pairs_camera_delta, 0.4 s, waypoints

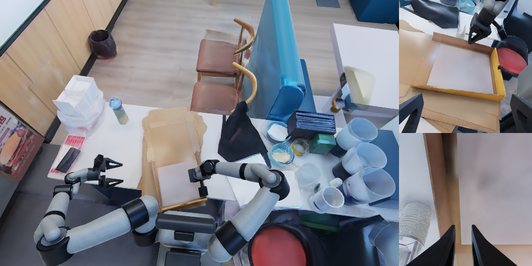R -9 230 1163, -8 30 95, -97 20 -14, 16. L -364 184 1001, 92 2 39, 28 68 -68, 90. Camera 1186, 1 -52 -86

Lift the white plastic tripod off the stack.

R: position x=+13 y=-41 z=-42 rotation rx=-3.2 ry=+5.1 rz=+8.6 grip=-1 | L: position x=+0 y=+0 z=-1 rotation rx=-0.1 ry=-0.1 rz=-0.1 grip=+1
